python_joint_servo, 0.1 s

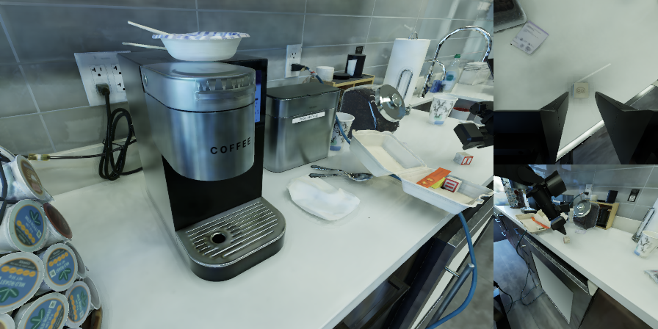R joints -34 133 130 -55 1 -6, 474 -323 65, 42 -31 -85, -48 -87 8, 40. Camera 282 620 381, 73 -48 -49, -55 -83 1
arm.servo_j([-0.590, 2.328, 2.262, -0.957, 0.024, -0.112])
arm.gripper.move(0.040)

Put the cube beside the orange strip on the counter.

arm.servo_j([-0.574, 2.295, 2.261, -0.986, 0.033, -0.100])
